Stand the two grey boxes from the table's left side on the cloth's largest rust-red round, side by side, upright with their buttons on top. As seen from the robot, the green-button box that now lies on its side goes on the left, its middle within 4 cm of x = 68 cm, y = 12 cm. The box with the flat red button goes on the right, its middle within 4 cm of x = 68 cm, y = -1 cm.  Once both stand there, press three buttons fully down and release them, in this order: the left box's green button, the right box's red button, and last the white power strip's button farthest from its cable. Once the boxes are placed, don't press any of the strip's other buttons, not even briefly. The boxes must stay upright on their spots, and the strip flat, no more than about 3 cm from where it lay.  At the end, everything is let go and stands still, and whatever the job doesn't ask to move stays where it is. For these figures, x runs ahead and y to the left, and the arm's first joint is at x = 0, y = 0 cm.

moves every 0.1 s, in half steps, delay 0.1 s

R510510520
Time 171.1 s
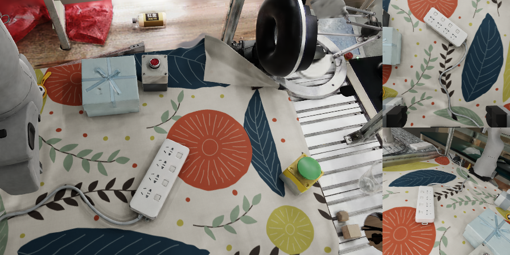C562 R445624306497600500523500403078e338534281

R518520541500502500500
R536538574500504500500
R545546592500506500500
R552552604499506498500
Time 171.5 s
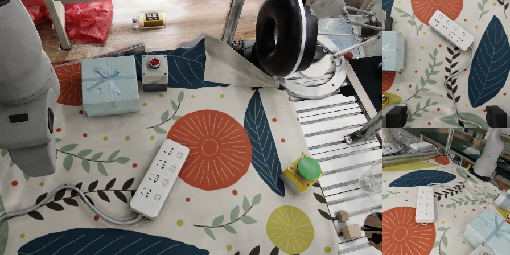C562 R451630320497600500521501402078e349531285

R553552606499506498500
R553550606502506499500
R550550605500506500500
R550552605500506500500
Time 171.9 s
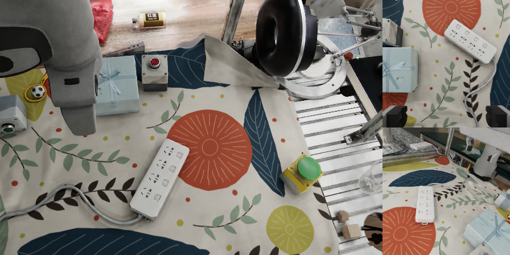C562 R461641342498600500517501401078e372529294

R551552607499506498500
R555552605
R555552605499506498500
R553552606500506500500
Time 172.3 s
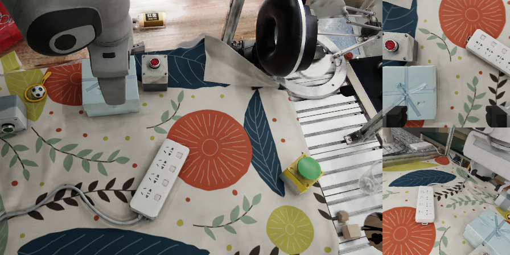C562 R472652364499600500513500401078e394535305

R553554606499506498500
R553558601499506498500
R551566598499506498500
R544574583
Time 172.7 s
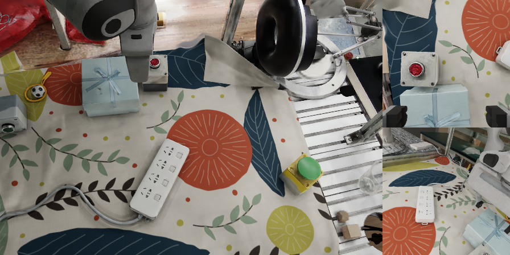C562 R481665386500600501509501400078e410548317

R538578570
R526562543
R517544525
R507516507
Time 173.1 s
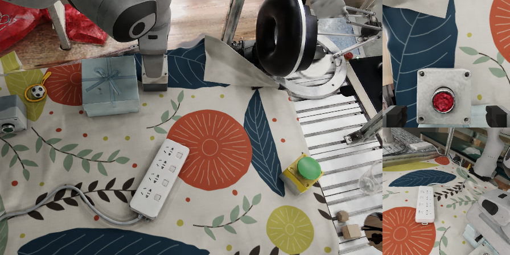C562 R487678396499600500509500400078e419560325

R504504502
hold
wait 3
R500506500500502500500
R500512500
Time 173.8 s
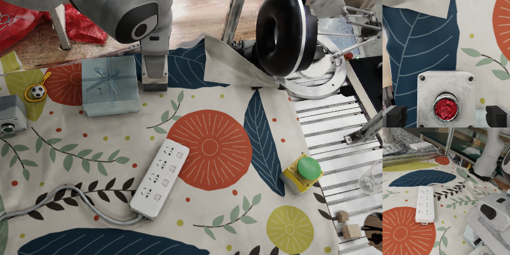C562 R487679396500600500508500400078e420561326

R500512500
R501512502
R501510502
R501514502
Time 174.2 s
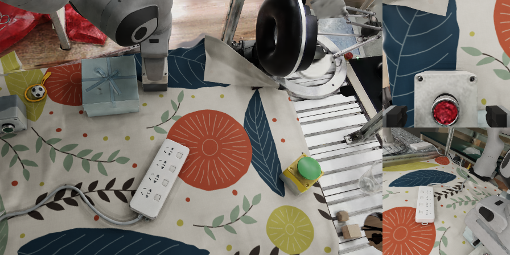C562 R487681397499600500508500400078e421562327

R503516501
R503516501
R501516502
R500516500
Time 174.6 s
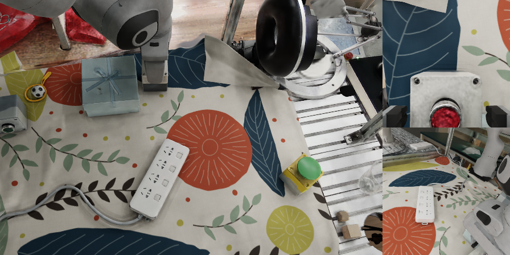C562 R487684396499600500508500400078e421564327

R501516502
R503516501
R501516502
R501514502
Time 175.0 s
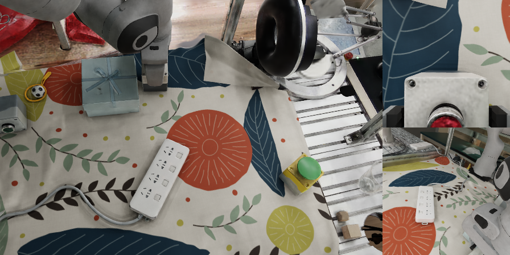C562 R487688396499600500508500400078e422566328

R501514502
R503510501
R502504499499502498481
R500500500499502498481
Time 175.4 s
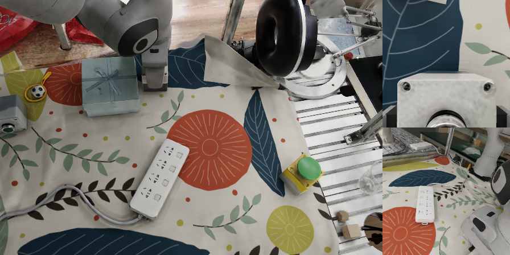C562 R487689396500600500507500400073e423567329

R500500500500500500487
R500500500500500500487
R502500499500500500487
hold
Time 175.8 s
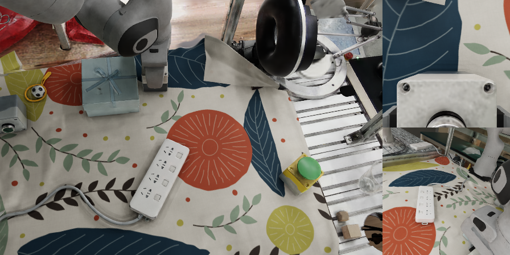C562 R487689396500600500507500400073e422566329

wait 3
R503474501
R504450502
R516420483
R524410467501498502490
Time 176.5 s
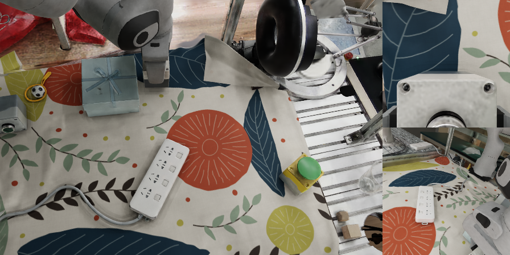C562 R489680396501600500507499400073e421563326

R547442427501494502490
R557474402499492503490
R565502388501492502490
R567500391502492499490
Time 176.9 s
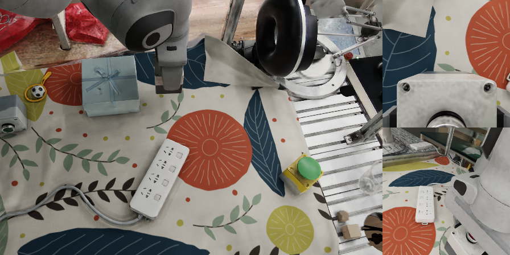C562 R501672377500600500512500401073e421557317

R565496395500492500490
R563498393500492500490
R567498391501492502490
R569500390501492502490
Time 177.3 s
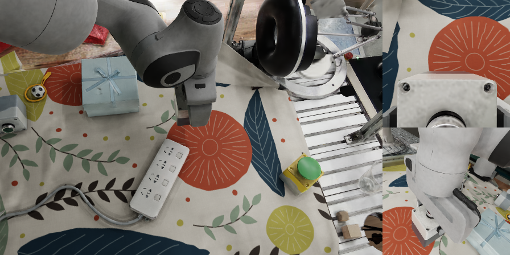C562 R515672354501600500518500402073e426558308

R568502393501492502490
R567502395500492500490
R558524411500492500490
R548546429500494500490
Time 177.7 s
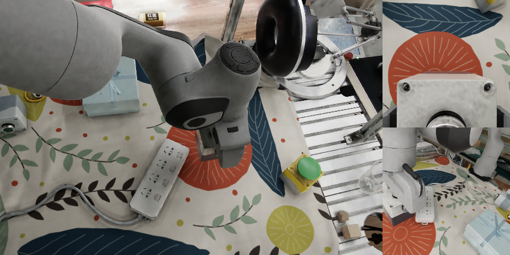C562 R529673331500600500524500403073e431562301

R526556465
R512546488
R501518502
hold
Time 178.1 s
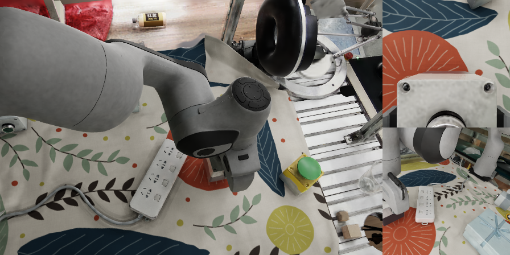C562 R532683327500600500525500403073e436568299

R502496496
hold
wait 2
R498516501
R498534501
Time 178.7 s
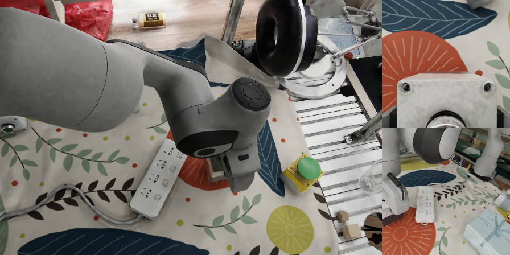C562 R532683326500600500525500403073e436569299

R503538501
R504528500
R504510500
R503508501
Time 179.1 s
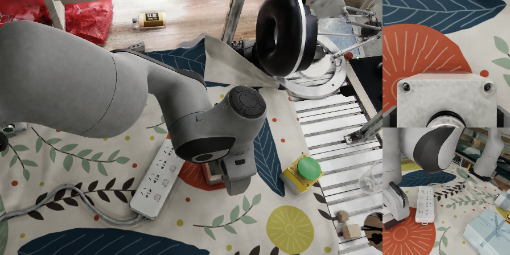C562 R532689326500600500525500403073e438572299

R503506501
R503504501
hold
hold
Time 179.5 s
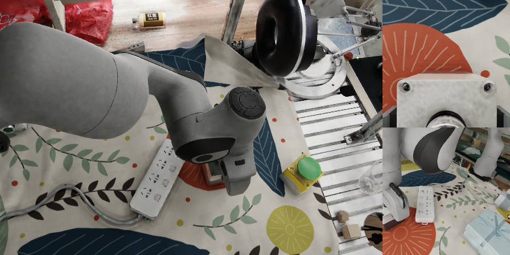C562 R532689326500600500525500403073e438572299

hold
R503502501500500500514
R501502502500500500505
hold
hold
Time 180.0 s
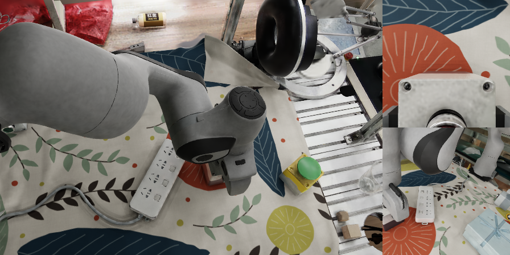C562 R532689327500600500525500403075e438572300

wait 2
R500474500
R500448500
R489416502502502503500
R477406505503506505500
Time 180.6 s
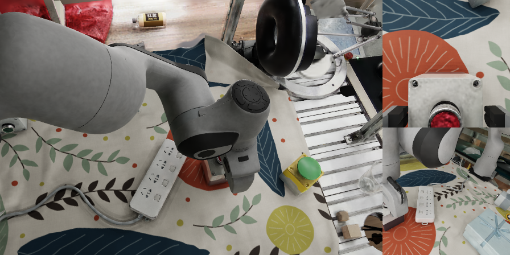C562 R533680327500600500524500403075e435567299

R436436511507518512500
R401470518510530517500
R373498526514536522500
R370498528515540521500
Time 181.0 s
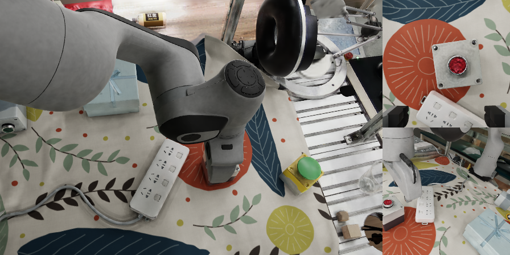C562 R515671330489599507503508400075e425555298

R367496528516540523500
R367496528515540521500
R367498528515542521500
R368498529515542521500
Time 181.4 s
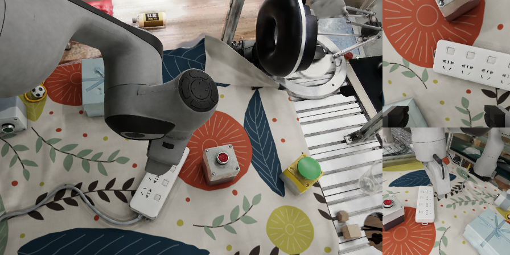C562 R487671337476594523470516406075e414544296

R367498528515542521500
R370498528515542521500
R370496528515542521500
R368496529515542521500
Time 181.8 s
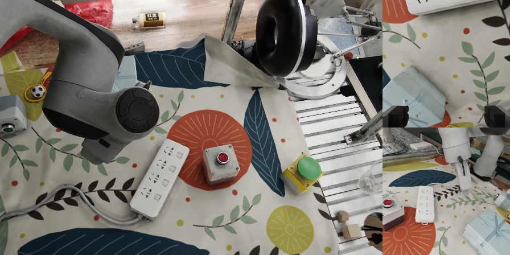C562 R459671343470586542439517422075e402537296

R370498528515542521500
R369498527515540521500
R370502528514540519500
R370504528514538519500
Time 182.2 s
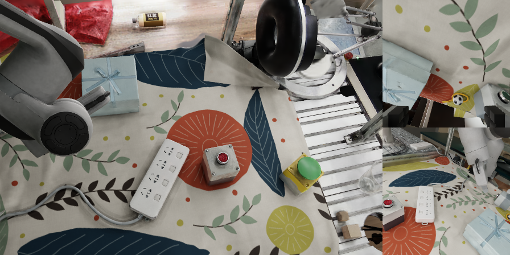C562 R431670349472575560416511447075e389532299

R370514528512534516500
R372518529511532514500
R380528527507526512500
R388530524506522510500
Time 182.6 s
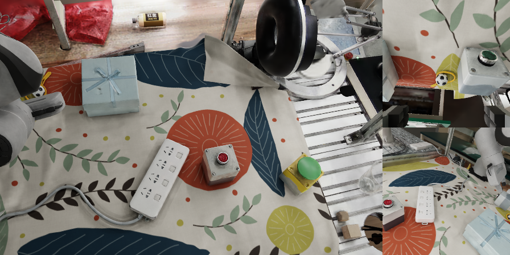C562 R404674355478567571405503468075e382531302

R423526517506516506500
R448522511504510502500
R483510506
R492504502
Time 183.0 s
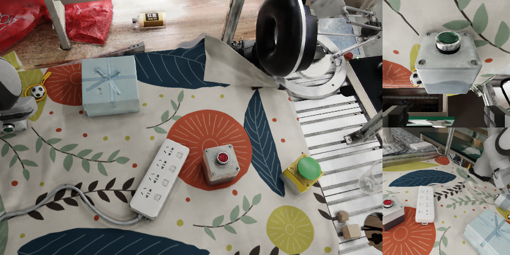C562 R392679357482564574403500477075e384532306

hold
hold
hold
R501520497
R502540496
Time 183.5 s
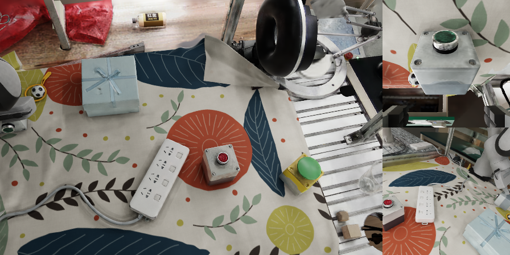C562 R392679357482565574403500476075e389534307

R506556499
R509554499
R503546501
R498542501
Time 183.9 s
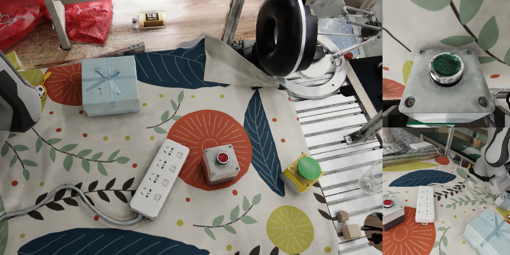C562 R392691357482564574403500477075e407542309

R500526500500500500479
R503510501500500500479
R503498501500500500486
R500498500500500500486
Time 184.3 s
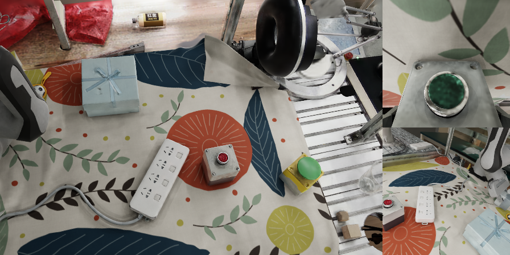C562 R393693357482564574403500477069e412545310

R498500501500500500486
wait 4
R504476507500492496490
R507452512499484491490
R519414516495468484490
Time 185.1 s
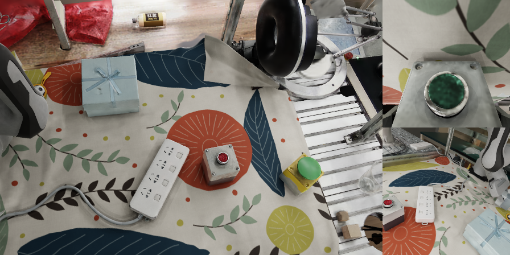C562 R394689358480565573404503471069e402541309

R525396518493458481490
R539406514491452477490
R544426506493450476490
R555460494494450478490
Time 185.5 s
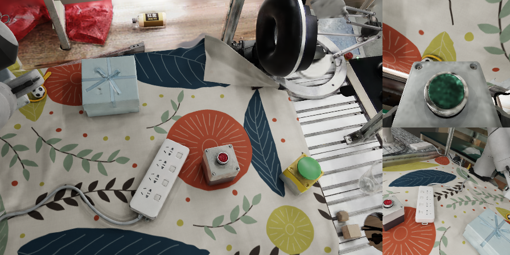C562 R400670362469573561422518439069e374530304

R564476489495448477490
R564488486493448476490
R564492486493448476490
R566494485494450475490
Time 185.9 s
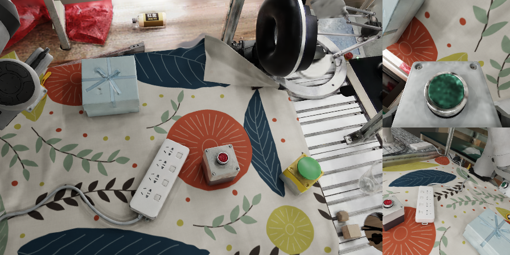C562 R413666359463582544456526414069e372529302

R569494486494450475490
R571492485493450474490
R567492487492448475490
R566494485493448476490
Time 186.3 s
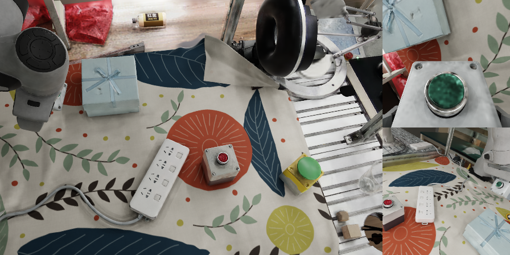C562 R427664357467591526498527404069e377530301

R568494484494448475490
R571494485495450473490
R568494484493450474490
R579496487494452471490
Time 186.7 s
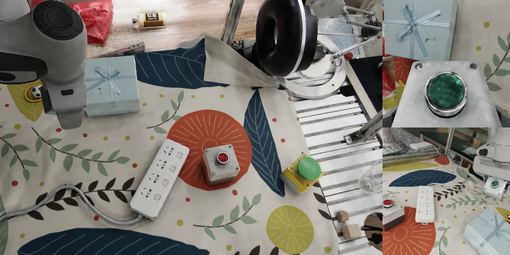C562 R440662354478597511540519410069e382531301

R595496486495454468490
R618500493499470461490
R631504499503482458490
R635510506508500460490
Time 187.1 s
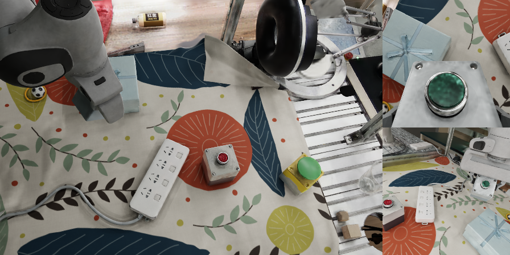C562 R463661353504600508564503424069e391533301

R633514510512516462490
R623514516516526465490
R610516519517530466490
R602514517516530469490
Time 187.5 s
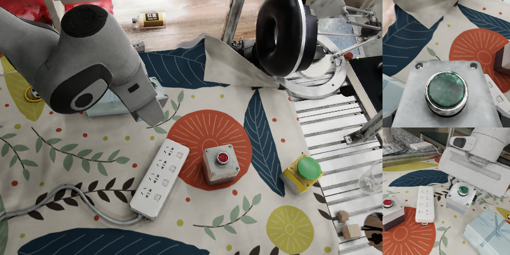C562 R489663356531594515550498413069e405540304

R563510511509518480490
R559512508507516481490
R544502503507514484490
R575530511509514476490
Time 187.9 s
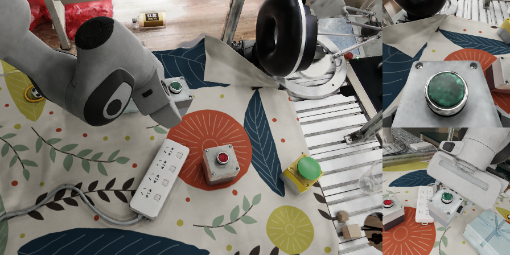C562 R503665358548586517535498406069e412551320

R590558513514522473490
R595586510509516473490
R566602511504508483490
R539572502503504493490
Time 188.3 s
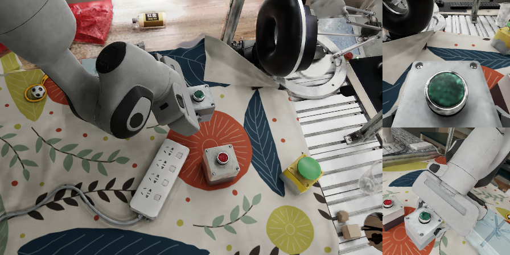C562 R518683361561577516525500403069e418567335

R529542498
R509518499
R504506500
hold
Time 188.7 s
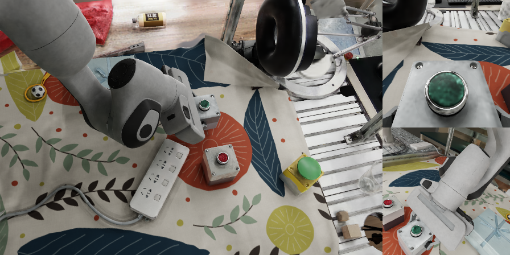C562 R520687361562577516525500403069e421575338

hold
hold
hold
hold
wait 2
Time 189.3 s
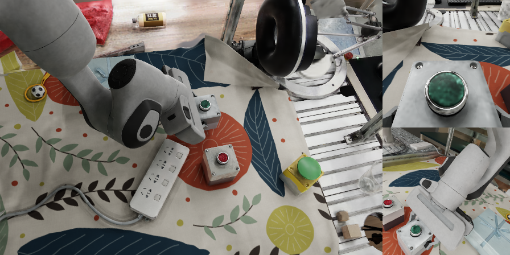C562 R520687361562577516525500403069e421576338

R500516500
R500532500
R500536500
R501526502
R501512502
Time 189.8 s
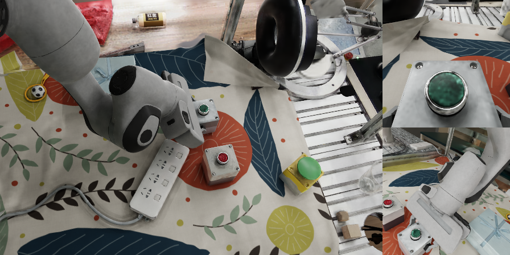C562 R520693360562577516526500403069e422579339

R501508502
R501506502
hold
hold
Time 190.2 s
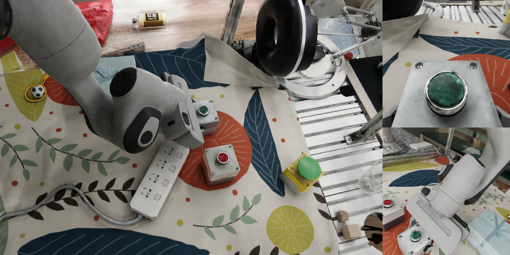C562 R520693361562577516526500403069e423581340

hold
R500502500500502500514
R500500500500502500509
R498500501500500500508
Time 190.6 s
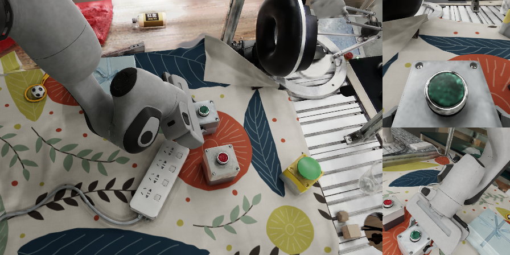C562 R520693361562576516525500403076e423581340

hold
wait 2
R499476498497502502500
R496450498
R495420496490504504500
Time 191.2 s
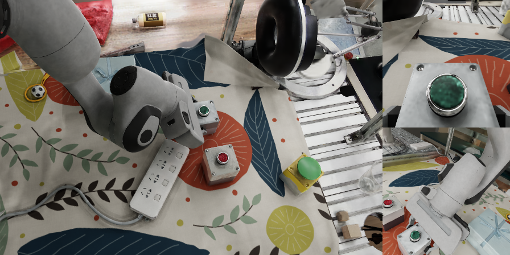C562 R520689361562577515524499403076e420576339

R492416491487506506500
R502440480476514510500
R512462469466520514500
R519474462459524513500
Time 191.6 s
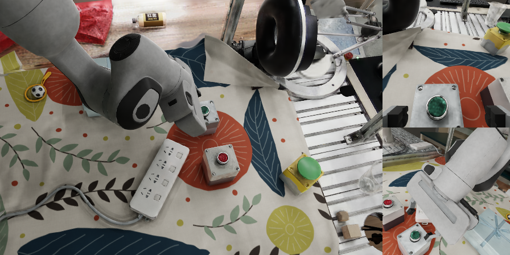C562 R521675355556583491514480403076e413565338

R519470465457524514500
R514490473470518512500
R514512484481510507500
R508530490492504502500
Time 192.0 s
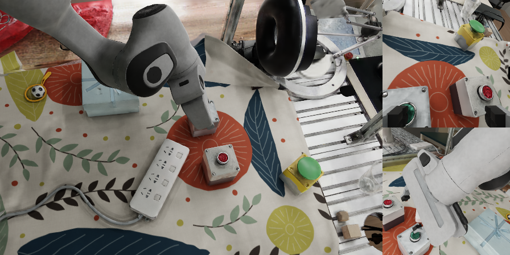C562 R524673350548582470506463407076e409565341

R503526498
R500516504
R501518502
R503520501
